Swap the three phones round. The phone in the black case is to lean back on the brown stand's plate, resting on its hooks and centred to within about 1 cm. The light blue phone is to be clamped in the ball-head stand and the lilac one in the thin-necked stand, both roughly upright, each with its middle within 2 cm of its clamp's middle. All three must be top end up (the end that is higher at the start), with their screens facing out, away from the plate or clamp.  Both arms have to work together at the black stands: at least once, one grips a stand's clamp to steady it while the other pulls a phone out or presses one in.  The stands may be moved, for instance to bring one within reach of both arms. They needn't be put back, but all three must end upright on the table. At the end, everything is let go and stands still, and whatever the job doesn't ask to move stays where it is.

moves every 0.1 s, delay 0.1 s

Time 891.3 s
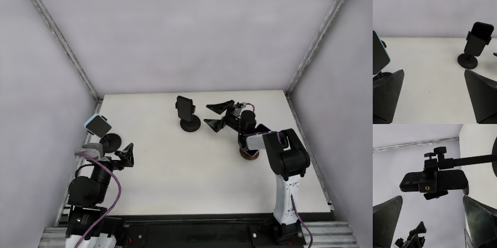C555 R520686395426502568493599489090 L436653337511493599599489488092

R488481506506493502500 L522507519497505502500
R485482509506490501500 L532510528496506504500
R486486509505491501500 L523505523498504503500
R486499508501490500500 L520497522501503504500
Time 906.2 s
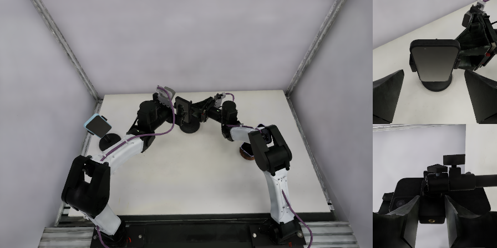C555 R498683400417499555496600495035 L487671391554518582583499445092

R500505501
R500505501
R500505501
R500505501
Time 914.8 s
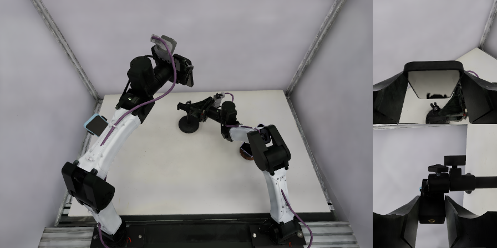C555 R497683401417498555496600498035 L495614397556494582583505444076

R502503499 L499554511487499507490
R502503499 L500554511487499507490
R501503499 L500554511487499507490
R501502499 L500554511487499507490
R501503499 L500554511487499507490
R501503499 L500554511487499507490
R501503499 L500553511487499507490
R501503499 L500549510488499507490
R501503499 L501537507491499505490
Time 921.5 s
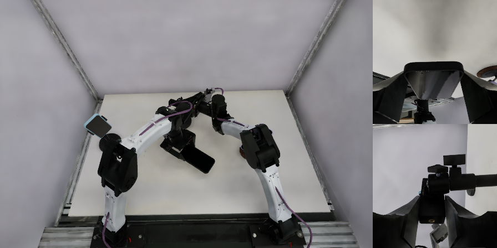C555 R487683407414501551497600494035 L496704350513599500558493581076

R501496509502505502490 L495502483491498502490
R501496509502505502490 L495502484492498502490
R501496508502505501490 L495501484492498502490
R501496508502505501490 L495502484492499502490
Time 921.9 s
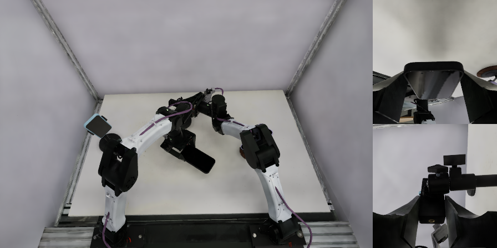C555 R487683407414501551497600494035 L496705350513599499557493582076

R501496508501505501490 L494502484492499502490
R501496508501505501490 L494502484492499502490
R501496508502505501490 L494502484492499503490
R501496508502505501490 L494502484492499503490
R501496508502505501490 L494502484492499503490
R501496508502505501490 L494502484492499503490
R501496508502505501490 L494502484492499503490
R501496508502505501490 L495502486493499502490
R501496508502505501490 L496502488494499502490
R501496508502505501490 L497501492496499501490
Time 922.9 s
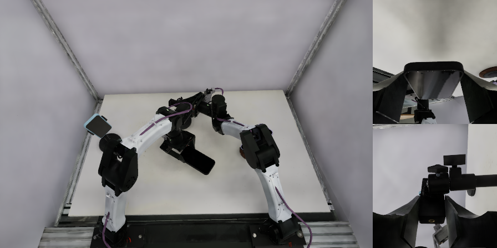C555 R487683407414500551497600494035 L495705348513599495557497582076

R501496508501505501490 L498501494497500501490
R501496507501504501490 L498502495
R501496507501504501490 L498502496
R502496507501504501490 L498502496
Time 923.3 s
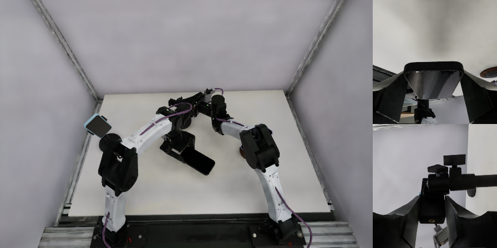C555 R486683407415500552497600494035 L495705348513599494556498583076

R502496507501504501490 L498501496
R502496507501504501540 L498515496
R502496507501504501540 L498529496
R502496507501504501540 L498542496
R501484504505502502521 L501546500
R501477502507501502516 L504540505
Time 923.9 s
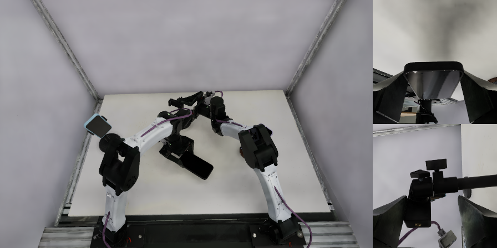C555 R487688408416504554498599489077 L494713345510599490556503583076

R500476500507500503511 L506533507503500497490
R513474496507499503500 L506524508503500497490
R527472493507498503500 L505520507503500497490
R540470489507498502500 L504518505
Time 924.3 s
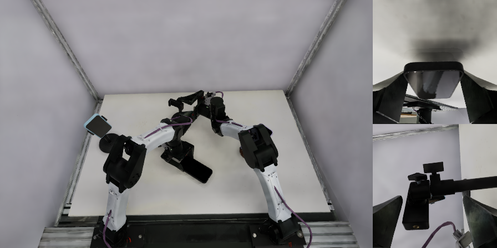C555 R488691408417506556499599487091 L494724345510599490557502582076

R548462488509498501500 L503519503
R553465485506502494500 L502514503
R551466481505505488500 L502509503
R541462475505506483500 L502505502501500499516
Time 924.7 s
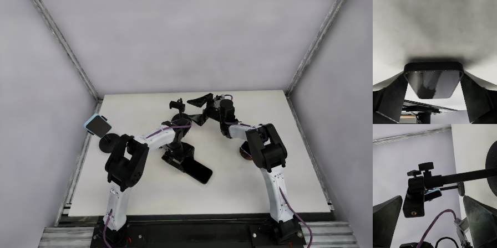C555 R504695405421516559504598480091 L495727346512599491556501583076

R532453474508507481500 L500505501500500500516
R528453476508507479500 L500505500500500500515
R530464478506509477500 L498505500
R531476479503509477500 L497491501
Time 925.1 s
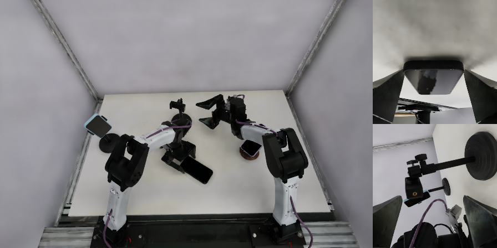C555 R512689399429529564520596479091 L496727346513599491557500582091

R531483479501509477500 L497476501
R525483484502507483500 L497472501
R525480484502507483500 L497458503
R526478484502507483500 L497448503503500501500
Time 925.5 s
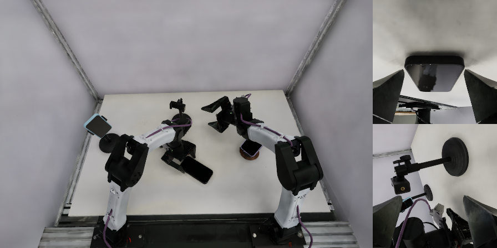C555 R521691393445548568540587471091 L496724346513599489556502583091

R522476486503506486500 L496450502503500501500
R521473485504506486500 L486448502506504501500
R520474485504506485500 L476452500508507503500
R519476485503506486500 L470457500508509504500
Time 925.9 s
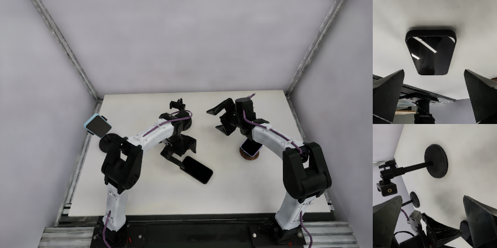C555 R528691389457558569550579464091 L495713346514599491557500582091

R520475485503506485500 L463458502511513504500
R522475485503507485500 L458461503514516505500
R521475486504506486500 L457466503515517505500
R521475486504507486500 L453468500515518506500
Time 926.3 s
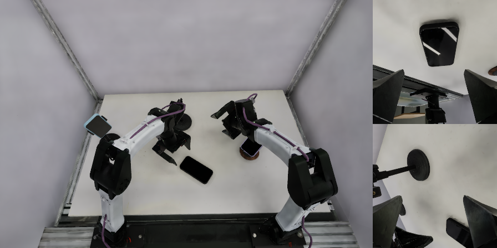C555 R534692384473568568560568457091 L488702346514599497563493577091

R522475487503507485500 L452471497514519508500
R522476487503507486500 L453475496513519508500
R523477487502507485500 L453474497513519509500
R524474488503508485500 L452473496514519509500
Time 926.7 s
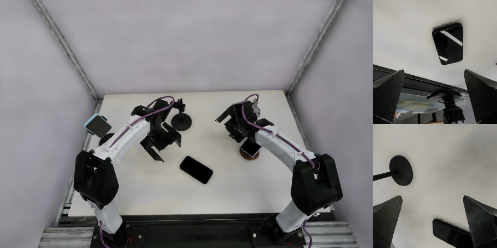C555 R541694378491575566568553449091 L475693346512599508575486565091

R522472490504508486500 L454474496513518509500
R522470491505508485500 L453473495514519508500
R523468491505508485500 L453472496514520509500
R522467493506508486500 L456475496513519509500
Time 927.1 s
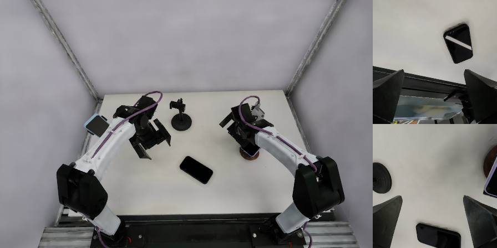C555 R547696373506578562572540443091 L465685345512598517583481553091

R523466493506509486500 L456474496513519509500
R524466493506509485500 L456474496514520509500
R522467495506509487500 L460477496512518509500
R524468493506510486500 L460475496513520508500
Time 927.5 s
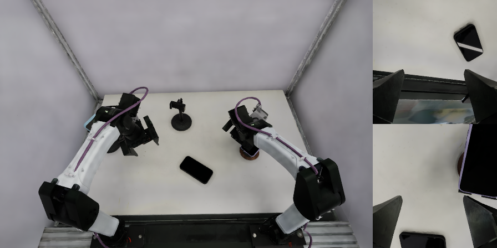C555 R555696368526578557574522437091 L453676344511595529591478536091

R525469492506511485500 L460474496513521508500
R522469494506510487500 L465477498512519507500
R523470492506511486500 L465474499514520507500
R526472491505512485500 L466470501516523507500
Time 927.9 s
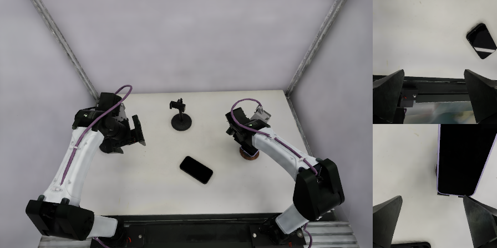C555 R561695364540574553573509432091 L443671342511593534595480523091

R522475493505511487500 L472473503515520506500
R524484501506509490500 L469469506517521506500
R525492509506507492500 L469468507518523506500
R520494511506506495500 L474472507515519505500
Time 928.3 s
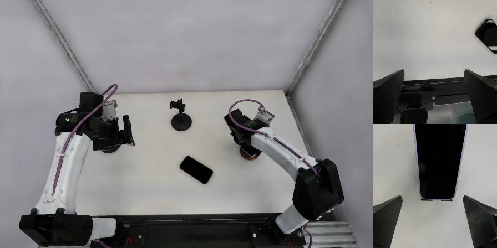C555 R567693360553569549569499427091 L434666342514590541598482506091

R514494510506504497500 L471472509517521506500
R508492509506503499500 L471472510518524506500
R505489508507502500500 L478476509516521505500
R504489508506502500500 L472476513517521506500
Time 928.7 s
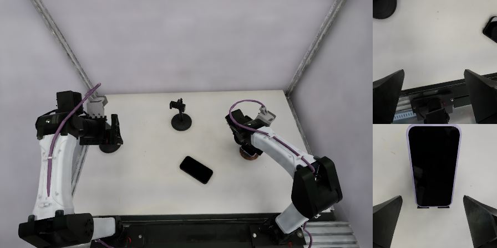C555 R570694361557567548567497426091 L424660343519585549598484490091

R504489507506502500500 L473479516517524506500
R504489507506502500500 L478483515515521505500
R504489507506502500500 L472486519515521505500
R504489507506502500500 L473488521516523505500
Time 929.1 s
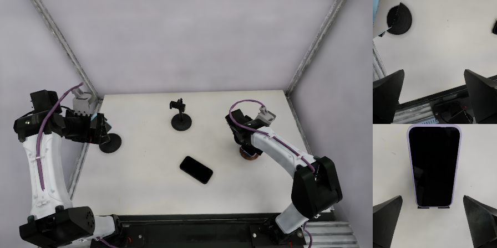C555 R570694361557567548567497426091 L415656346524579556596489475091

R504489507506501500500 L477488521515521505500
R504489507506501500500 L471491523516520505500
R503490506506501501500 L474492523516521505500
R503491505505501501500 L473492524516520505500
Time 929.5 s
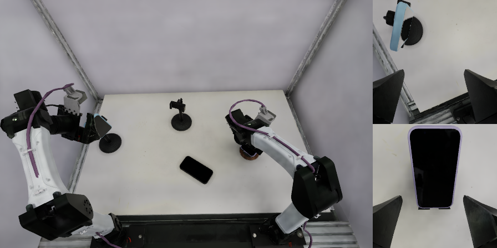C555 R570694362557566549567497426091 L405655351532573560590495458091

R504491505505501501500 L474494523514518505500
R503490505505501501500 L481495519512516504500
R503490505505501501500 L486494516511515504500
R503490504505501501500 L489494513510512503500
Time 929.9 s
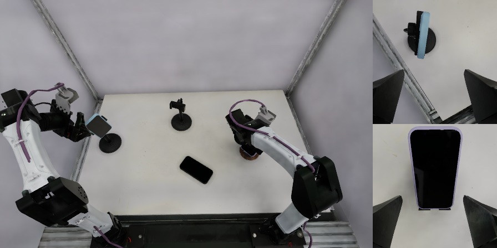C555 R570694362557566549567498426091 L397655356537570562586501448091

R503490504505501501500 L491495511509510503500
R503490504505501501500 L493495509508509502500
R503490504504501501500 L493495509507508502500
R503490504504501501500 L493495509507507502500
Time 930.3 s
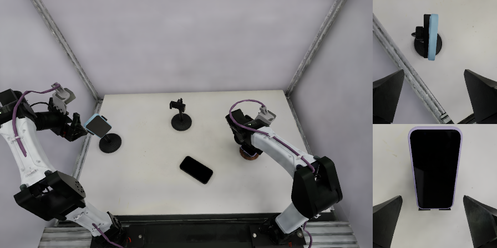C555 R570694362557566549567498425091 L394656358540567562582505442091

R502490503504501501500 L493496509506506502500
R501490503504501501500 L494496508506506502500
R501490503504501501500 L496495506505505502500
R501490503504501501500 L498494505505504501500
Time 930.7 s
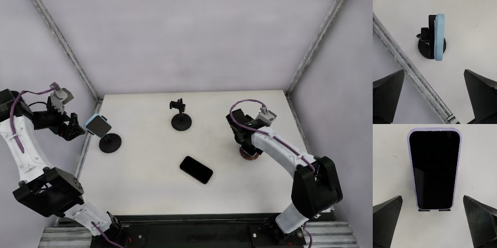C555 R571694362557566549566498425091 L392656360542566563579507439091

R501490503504501501500 L500494503504503501500
R501490503504501501500 L500494503504503501500
R501490503504501501500 L500494503504502501500
R501491503504501501500 L500494503503502501500
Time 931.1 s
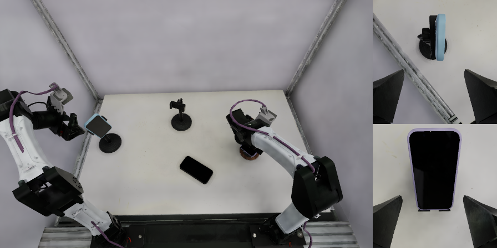C555 R571694362557566549566498425091 L391656360542565563579508439091

R500492503504501501500 L500494503503502501500
R500494503503500501500 L499494503503502501500
R499497503 L499494503503502501500
R499498503 L500495503503502501500
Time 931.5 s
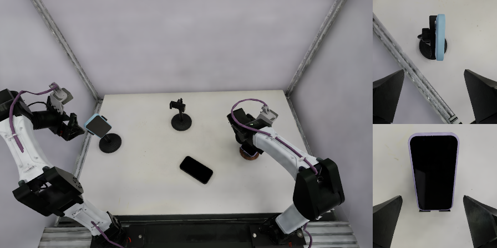C555 R571692363557565550566500425091 L391656360542565563578508438091

R499499502 L500496503503502501500
R499499502 L499496503503502500500
L499496503503502501500
L499496503503502501500
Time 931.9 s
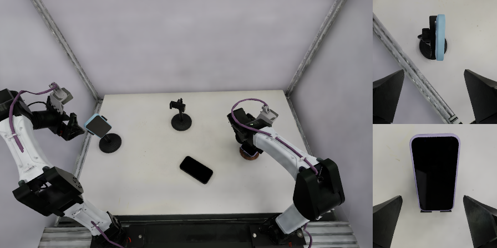C555 R571692363557564551566501425091 L391656360542565563578508438091

L500496503503502501500
L500496504503502501500
L500496503503502501500
L500496503503502501500
L499496503503502501500
L500496503503502501500
L500496503503502501500
L500496503503502501500
L500496503503502501500
L500496503503502501500
L500496503503502500500
L499496503
L499497503
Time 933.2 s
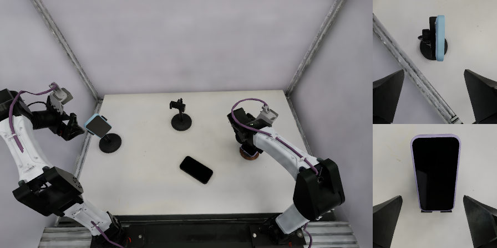C555 R571692363557564551566501425091 L392655360543564563577509437091

L499498502
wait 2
R502503501
R504507502499500501500
R506510502498500502500
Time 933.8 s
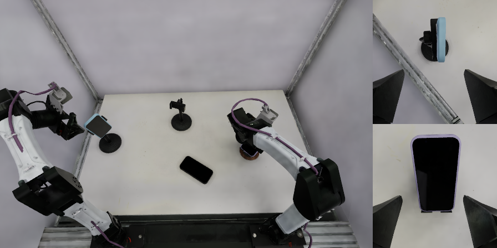C555 R571692364557564551566501425091 L391655361543564564577510437091

R506514501497499503500
R505517500495498503500
R504520499495497503500
R503521500495497503500
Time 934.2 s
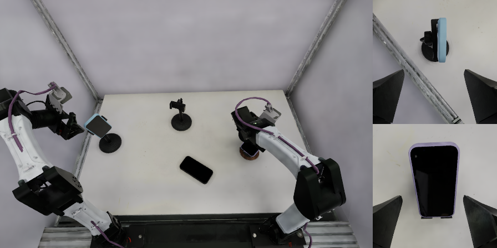C555 R574692365557565551565502424091 L391655361544564564577510437091

R504523501495497502500
R504522502496498502500
R504523503496498501500
R504524503496498501500
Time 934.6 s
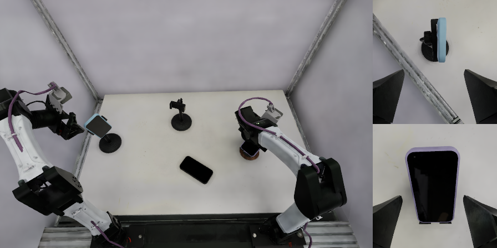C555 R576695367556566551566503425091 L391655361544564564577510437091

R503525503496498501500
R502525502495498501500
R502526502495498501500
R501526501495498501500
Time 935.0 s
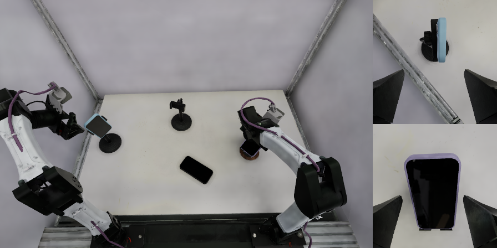C555 R578696369555566552566504425091 L391655361544564564577510437091

R502526501495498501500
R500524499494498501500
R499522499495498501500
R498521497495498501500
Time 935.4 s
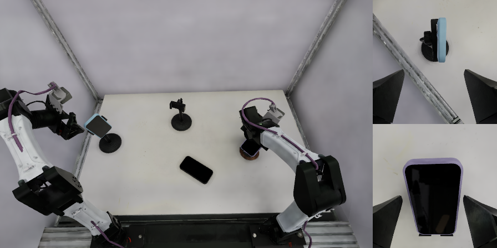C555 R580698370555566552566504425091 L391655361544564564577510437091

R497519497495499500500
R497519496494499500500
R497519495494499500500
R498518495495499500500
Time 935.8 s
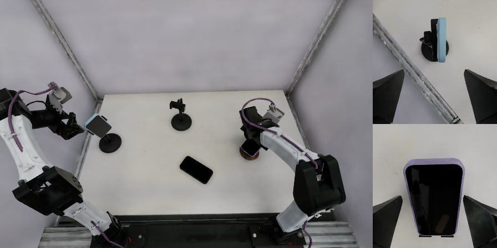C555 R580699370555566552566504425091 L391655361544564564577510437091

R498517496495499501500
R497517496495499501500
R497517495495499501500
R498517495495499501500
R497517496495499501500
R498517496495499501500
R497517495495499501500
R498517495495499501500
R497517496495499501500
R498517495495499500500
R498517495495499500500
R498517495495499501500
R497517496495499501500
R498517496495499501500
R498517496495499501500
R497517495495499501500
R497517495495499500500
R497517496495499500500
R497517496495499500500
R497517495495499501500
R497517496495499501500
R497517495495499500500
R497517496495499500500
R497517496495499501500
R497520494495499501500
R496523493495499500500
R495525492495499500500
R495527491495499501500
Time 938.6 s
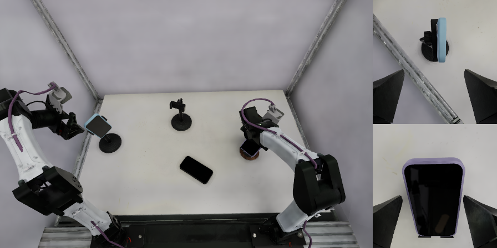C555 R580699370555566551566503425091 L391655361544564564577510437091

R495524493496499501500
R495524493496500501500
R494524494497499501500
R494523494497500501500
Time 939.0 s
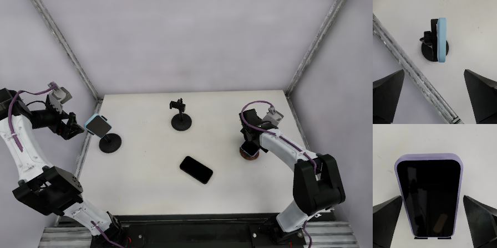C555 R580702369555566551566502425091 L391655361544564564577510437091

R494522494496500501500
R494519495496500501500
R494518496497499501500
R494517496497499501500
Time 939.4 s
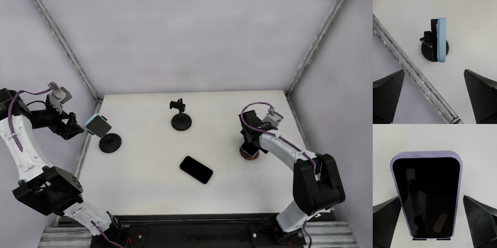C555 R580703368555567550566502425091 L391655361544564564577510437091

R494517496497499501500
R494517495496499501500
R494517495496499501500
R494517495496499501500
R494517495496500501500
R494517495496500501500
R494517495496499501500
R494517495496499501500
R494517495496499501500
R494517495496499501500
R494517495496499501500
R494517495496499501500
R495516495496500501500
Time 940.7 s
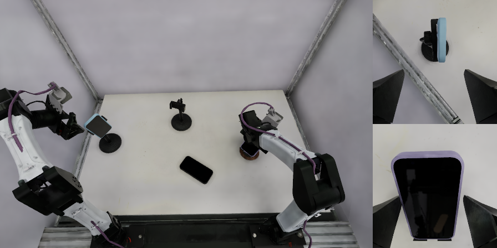C555 R580704368555567550566502425091 L391655361544564564577510437091

R496513496
R497506498
R499502498
R499501499
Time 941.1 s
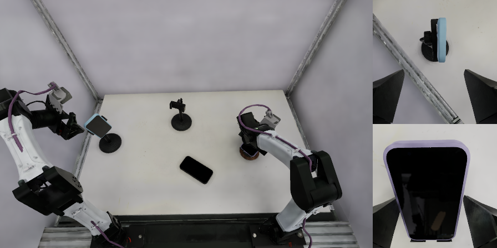C555 R579707367555568549566500425091 L391655361544564564577510437091

R499501498
R499501498
R499501498
R499501498
R499497499
R499494500
R500490501
R500486502
R499482504
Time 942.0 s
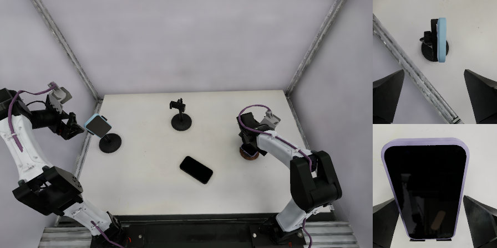C555 R579707367555569548566500425091 L391655361544564564577510437091

R499478506
R499481506
R500485504
R500488503
